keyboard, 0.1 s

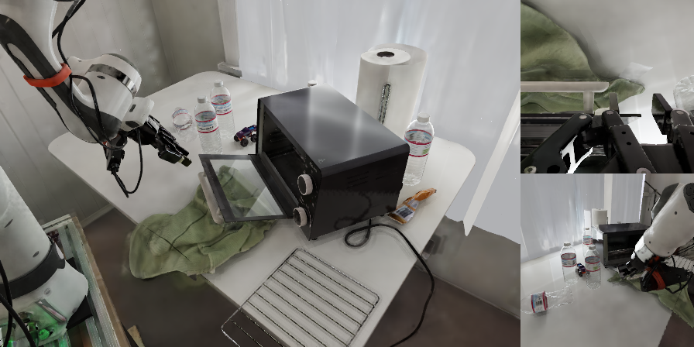R -241 518 737, 54 82 19, -34 0 94, 37. Camera 608, -5 62 78, 100 7 0

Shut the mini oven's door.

> d1 f1 w1 x4
